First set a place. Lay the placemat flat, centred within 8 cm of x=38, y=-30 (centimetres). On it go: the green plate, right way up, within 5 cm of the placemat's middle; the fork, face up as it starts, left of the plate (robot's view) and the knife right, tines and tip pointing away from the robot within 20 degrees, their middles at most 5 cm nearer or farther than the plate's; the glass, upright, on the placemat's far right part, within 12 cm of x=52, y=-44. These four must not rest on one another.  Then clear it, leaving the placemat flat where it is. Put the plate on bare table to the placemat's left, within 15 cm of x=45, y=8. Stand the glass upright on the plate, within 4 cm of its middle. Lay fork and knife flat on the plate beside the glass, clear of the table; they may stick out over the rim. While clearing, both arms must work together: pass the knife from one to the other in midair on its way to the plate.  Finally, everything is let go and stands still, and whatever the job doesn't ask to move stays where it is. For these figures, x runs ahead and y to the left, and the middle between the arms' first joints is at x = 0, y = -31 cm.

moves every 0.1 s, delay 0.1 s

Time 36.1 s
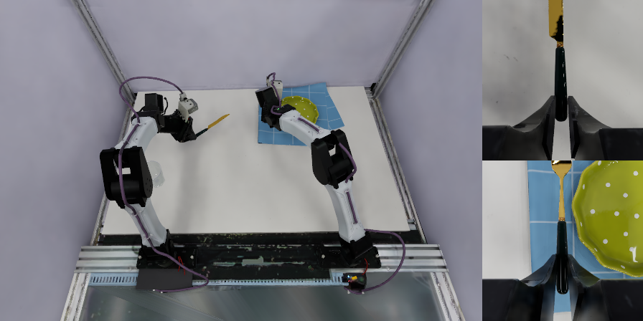C560 R524724434508563577600498491013 L448714404566564540560488421014

R491534501497494501490
R490530502497494501490
R491530501498494501490
R491533500497494501490
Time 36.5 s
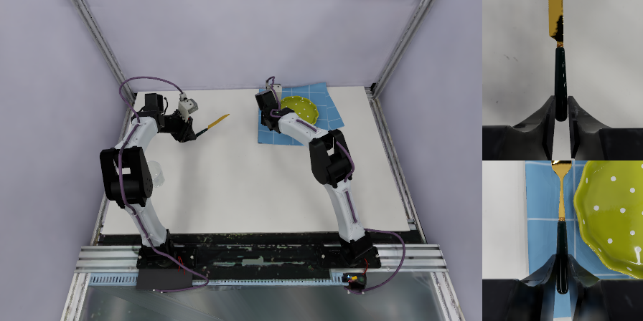C560 R524727435508563577600498492013 L448714404566564540560488421014

R492534499497494501490
R492534500497494501490
R492530500497495501490
R492527500497494501490
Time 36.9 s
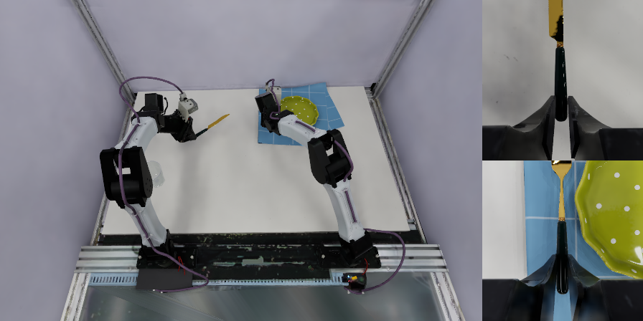C560 R524730435507563577600498492013 L448714404566564540560488421014

R492525500497495501490
R492523500497495501490
R492523499496494501490
R492523499496495501490
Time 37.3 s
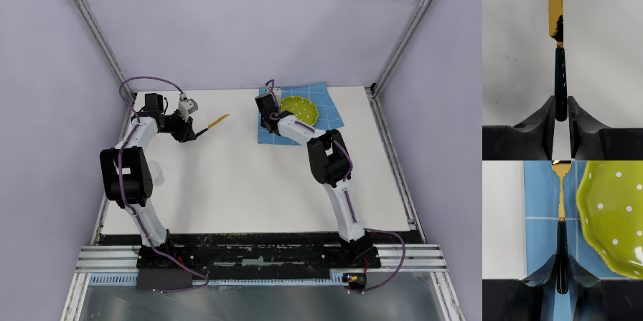C560 R523731435507563577600498492013 L448714404566564540560488421014

R494521499497495501490
R495513499498496501490
R497503500
R498500500
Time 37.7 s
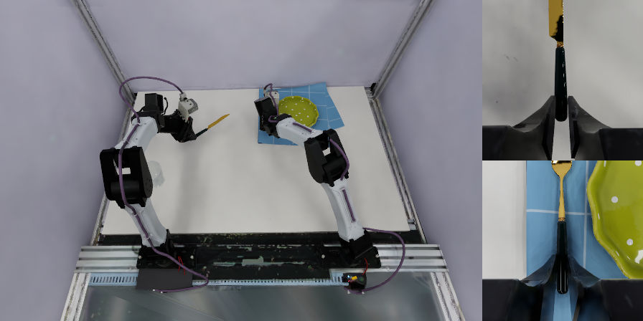C560 R521736435503565576600499497013 L448714404566564540560488421014

hold
hold
hold
hold
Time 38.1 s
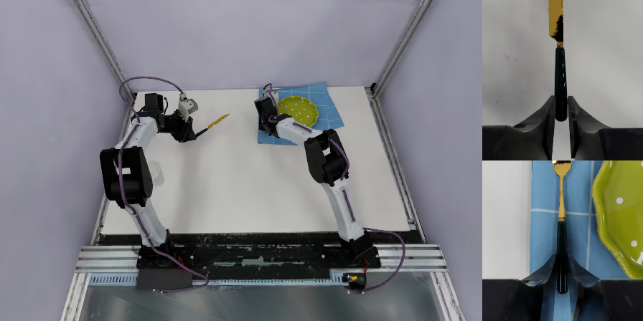C560 R521736435502565576600500498013 L448714404566564540560488421014

hold
R502500499
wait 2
R502500499
R502500499
R502499499500501499537
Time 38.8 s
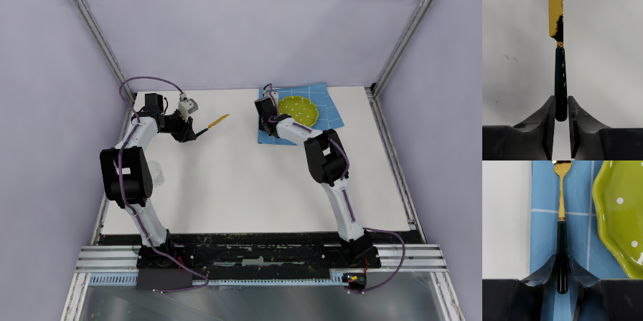C560 R521736435502565576600500498013 L448714404566564540560488421014

R502499499500501499537
R502499499500501499533
R501498500
R500498500
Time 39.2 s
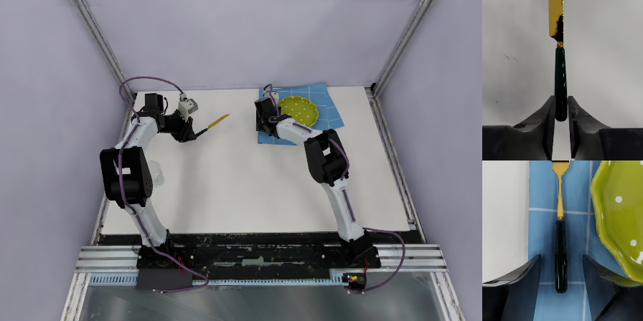C560 R521736434502565576600499497049 L448714404566564540560488421014

R500498500
R500498500
hold
hold
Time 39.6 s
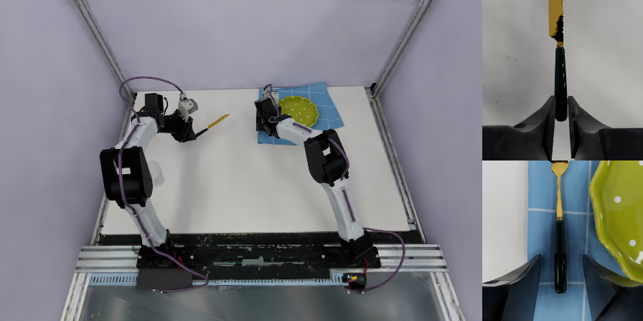C560 R521736434503565576600499497049 L448714404566564540560488421014

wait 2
R499491501501500501500
R499483502502500502500
R498475503504500502500
R497467504505500503500
R497456503504500503500
R498444504504500503500
R498433504503500502500
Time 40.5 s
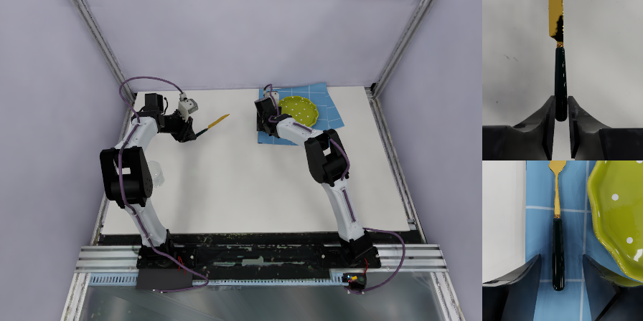C560 R522735433504567574600497497049 L448714404566564540560488421014

R497427504502500502500
R493439490500500501500
R491455475498500501500
R488475461496500501500
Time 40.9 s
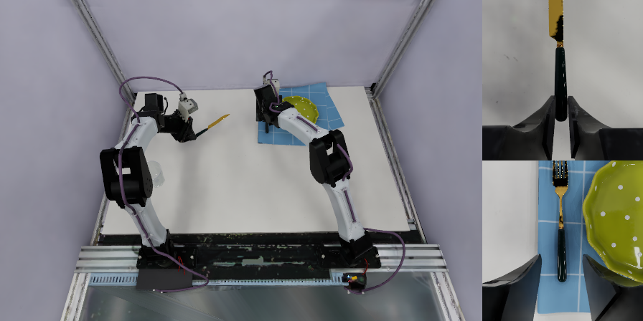C560 R521720434504566575600498496049 L448714404566564540560488421014

R481486455495500501500
R479493454496500501500
R481495460497501502500
R488494469
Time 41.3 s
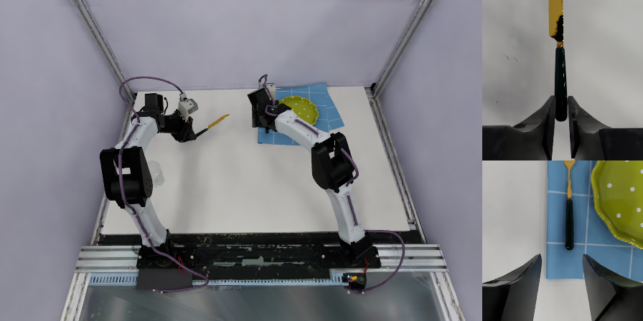C560 R516720421504571571600496499049 L448714404566564540560488421014

R492495481501502503500
R495497489503502503500
R495499493503502503500
R493497497504501503500
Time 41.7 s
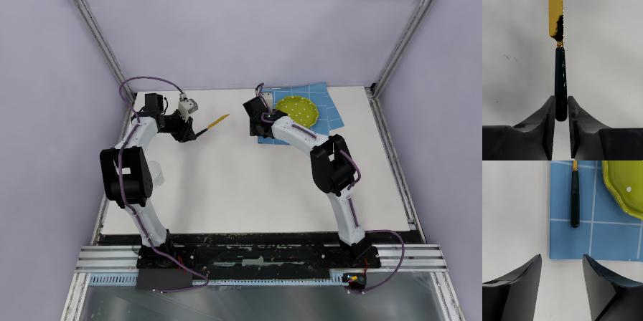C560 R515724415506573568600495498049 L448714404566564540560488421014

R491493502505501504500
R491492504506501505500
R493495505505501504500
R494499504504501504500
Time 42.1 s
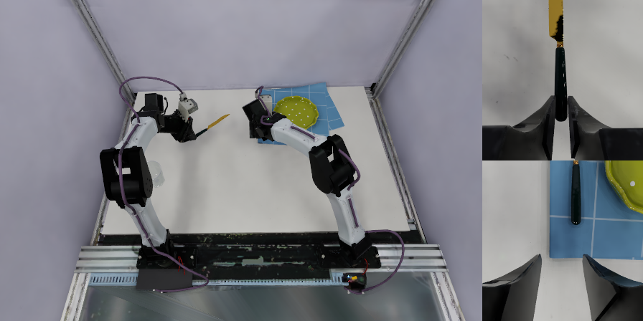C560 R515725415505572569600495497049 L448714404566564540560488421014

R494499505504500503500
R494500505504500503500
R495500504503500503500
R495500503503500502500
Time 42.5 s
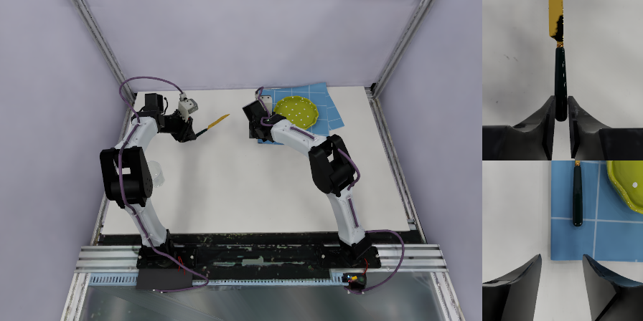C560 R514725416505571570600496497049 L448714404566564540560488421014

R496499503503500502500
R496500502502500502500
R496500502
R496499502
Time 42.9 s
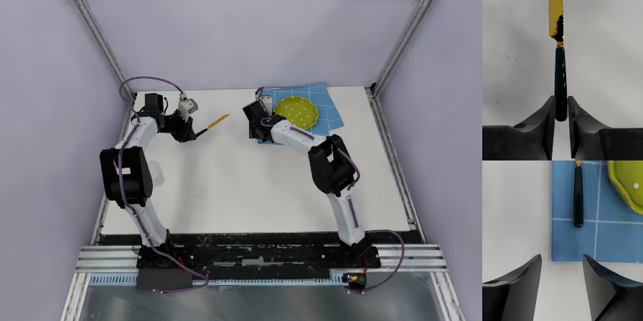C560 R514725416504571570600497497049 L448714404566564540560488421014

R497499502
R497499501
R498499500
hold
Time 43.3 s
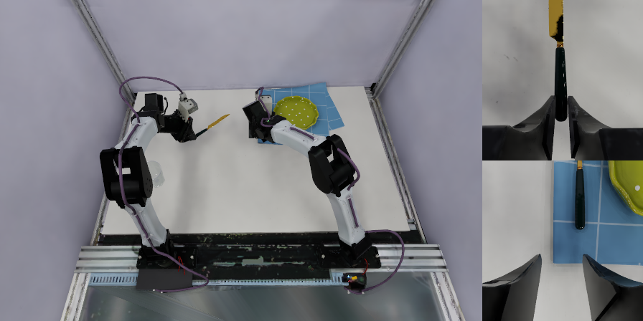C560 R514725417504570571600498497049 L448714404566564540560488421014

hold
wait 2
R499507500
R500514502
R500522504
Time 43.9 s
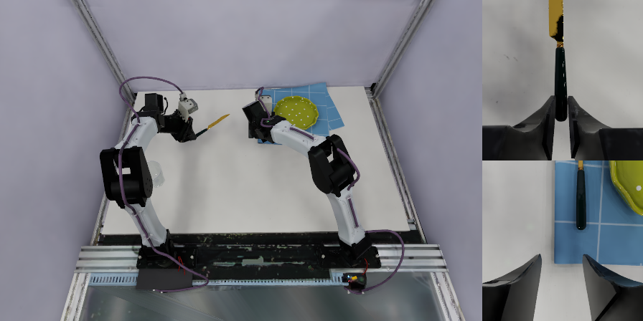C560 R513726416503570572600499497049 L448714404566564540560488421014

R500528506
R501532507
R502537506
R503535505
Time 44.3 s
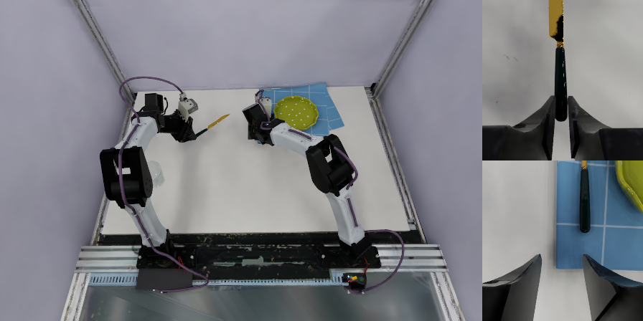C560 R513731417503569572600500497049 L448714404566564540560488421014

R503530506
R503525507
R503524506
R503521504
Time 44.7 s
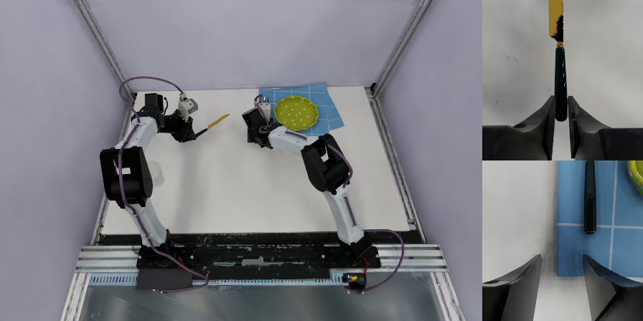C560 R512736418502569573600500497049 L448714404565564540560488421014

R505519503
R505516502
R505515502
R506515501497500498460
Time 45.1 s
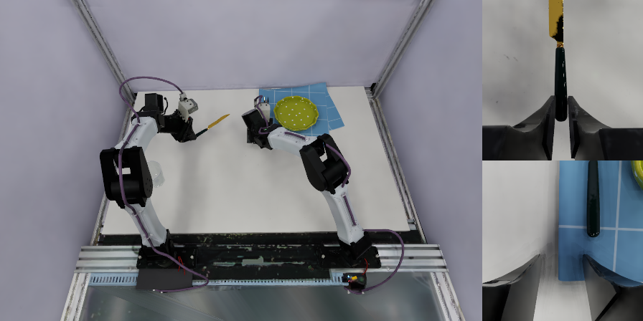C560 R512737419502568573600500497049 L448714404565564540560488421014

R506515501497500498460
R506514501497500498462
R503513500497500499489
R504512499497500499492
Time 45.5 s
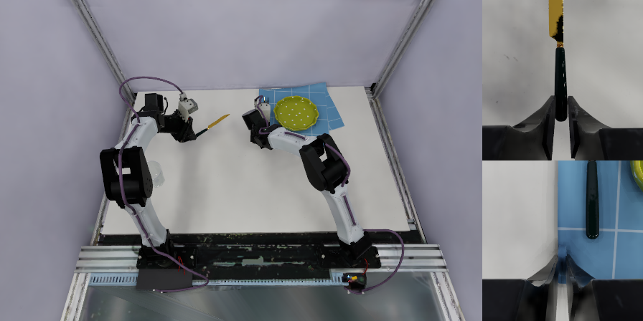C560 R512737419503568573600500496008 L448714404565564540560488421014

R504511499497500499492
R504511499497500499492
R504504499
R504499499497500499492
R504493499
R504488499
R504488499
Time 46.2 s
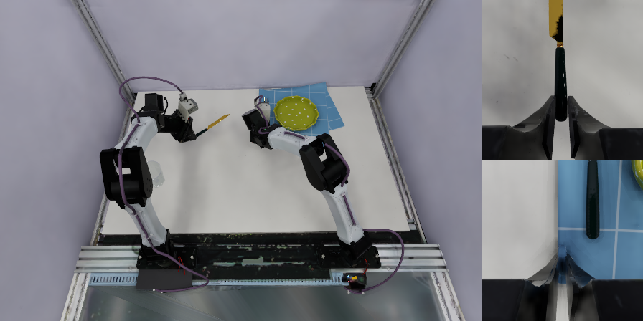C560 R512737419503569573600500497008 L448714404565564540560488421014

R504489499
R504490499
R504490499
R504490499
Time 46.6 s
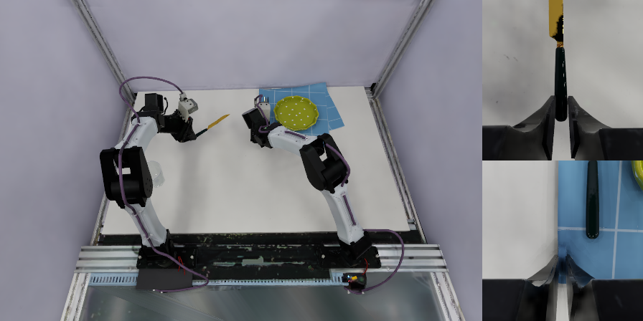C560 R512737419502570572600500497008 L448714404565564540560488421014

R503491499
R503491500
R502492500
R501492501
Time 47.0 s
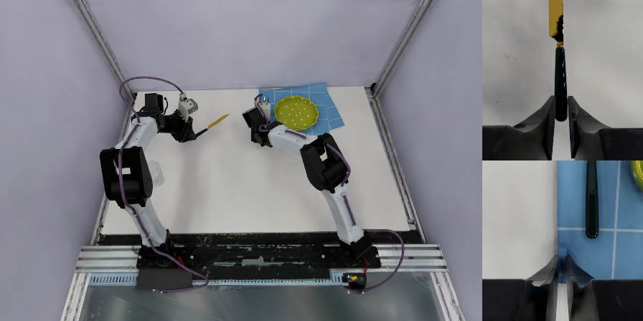C560 R513737419503571570600499497009 L448714404565564540560488421014

R500493501
R500493501
R500493501
R500493501
R500493501
R500493501
R500493501
R500493501
R500494501
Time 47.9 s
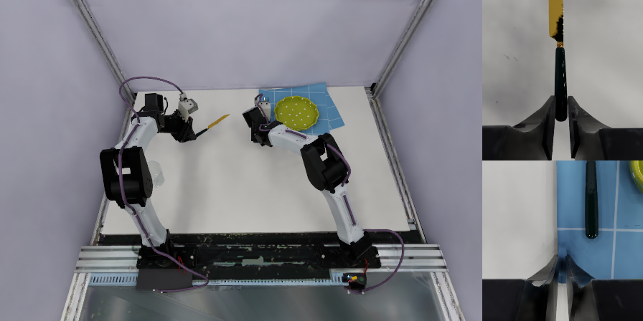C560 R513736419503571570600499497009 L448714404565564540560488421014

R500497501
hold
hold
hold
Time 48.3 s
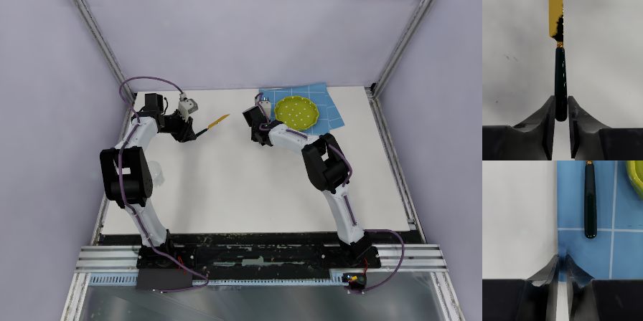C560 R513735419503571571600499497009 L448714404565564540560488421014

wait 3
R494501494
R487501486
R479500477501499499492
R473500468
R465502460
R459504456498498503492
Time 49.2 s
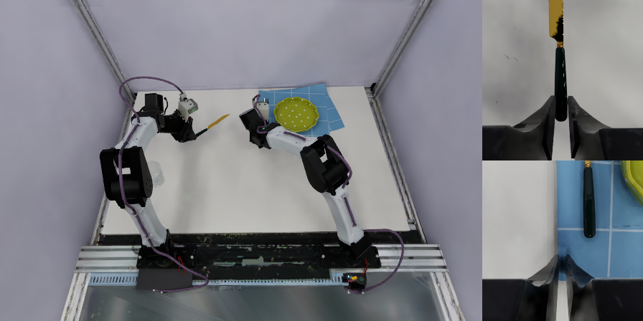C560 R510733415507567574600495495008 L448714404565564540560488421014

R457506454496497504492
R458506453496497504492
R458505453496497505492
R459505452496497505492
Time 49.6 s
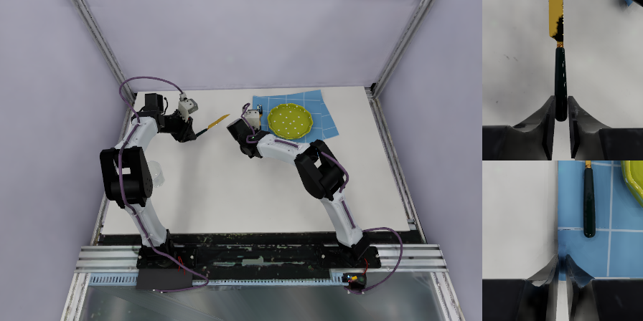C560 R501733405507566574600494495008 L448714404565564540560488421014

R458507451495497505492
R459506452495497504492
R459506452495497504492
R458505453496497504492
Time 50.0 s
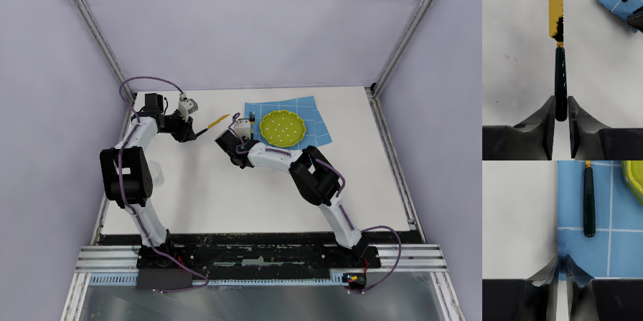C560 R493734394507567574600494497008 L448714404565564540560488421014

R457503455496497505492
R456504456496497505492
R456507455496497504492
R457510456496498504492
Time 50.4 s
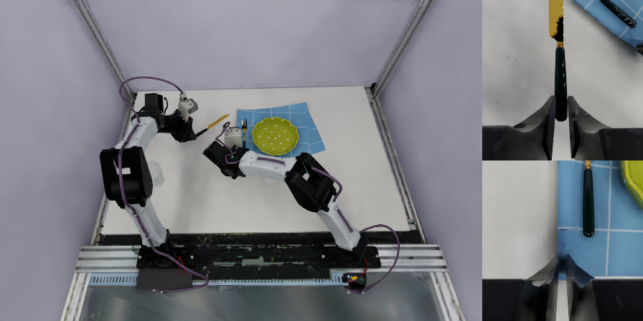C560 R484730384504566575600496498009 L448714404565564540560488421014

R458515455495498503492
R459520454494498501492
R461522455494498500492
R465521457495498500492
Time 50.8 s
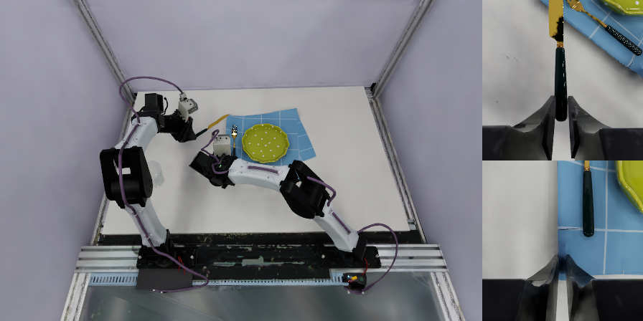C560 R474729375502566575600498499009 L448714404565564540560488421014

R473521463495499500492
R477522467495499500492
R480522471495499500492
R481523474495499500492
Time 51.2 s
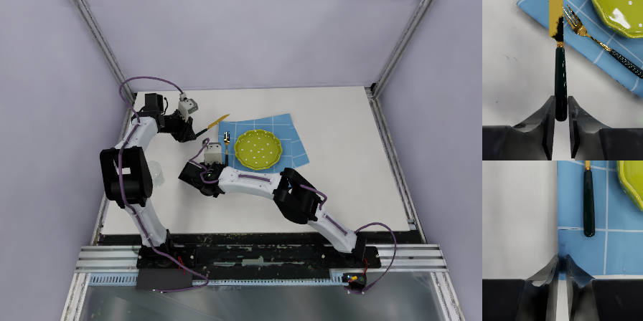C560 R468730368502566575600498499009 L448714404565564540560488421014

R483523474495498499492
R483523475495498499492
R484523475495498499492
R484523476496498500492
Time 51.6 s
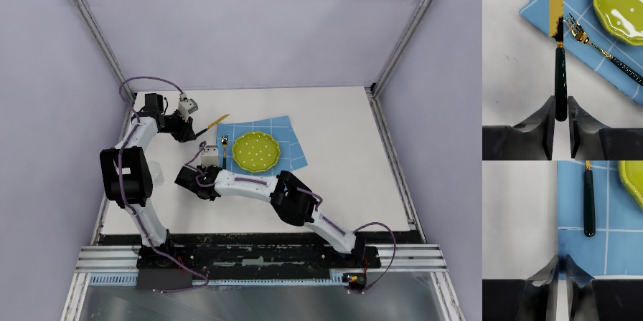C560 R466730366502566575600498499009 L448714404565564540560488421014

R484523476496498500492
R484523475496498500492
R484523477495498500492
R486522479495498500492
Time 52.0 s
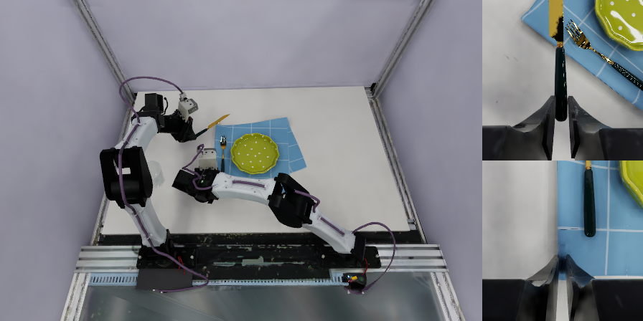C560 R464731363502566575600498499009 L448714404565564540560488421014

R488522481495498500492
R490521482495498500492
R490521483495498500492
R490521483495498499492
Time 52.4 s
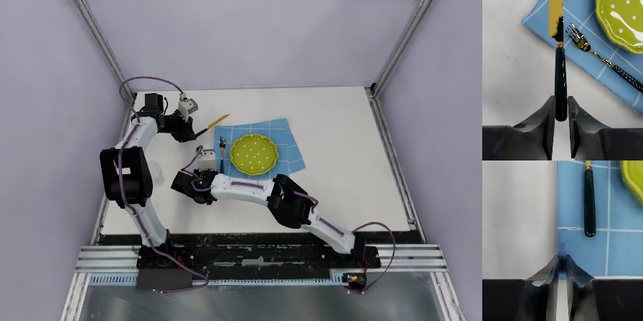C560 R464731363502566575600498499009 L448714404565564540560488421014

R491519484495498499492
R493515486496498500492
R496508491496498500492
R499503496497499501492
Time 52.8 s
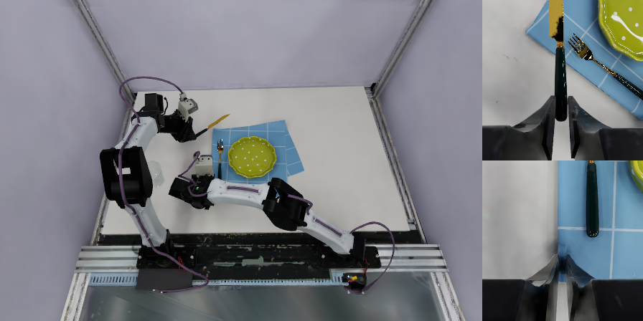C560 R462736359502568574600497500008 L448714404565564540560488421014

hold
hold
R502500501
R502500502
